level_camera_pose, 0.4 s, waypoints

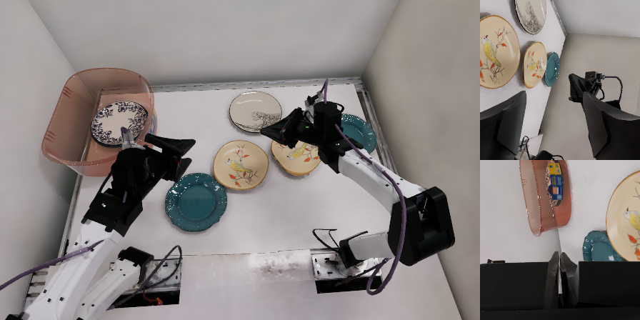R 80 694 490, -73 36 58, 37 92 -10, 0. L -139 652 391, 33 37 87, 26 -92 29, 63. Camera 940, 0 87 49, 100 0 0
R520674373427536558537592490000 L465663348533537587526408529063

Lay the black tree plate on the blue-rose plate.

R520674373427536559537592490000 L465662348533535588524407527064
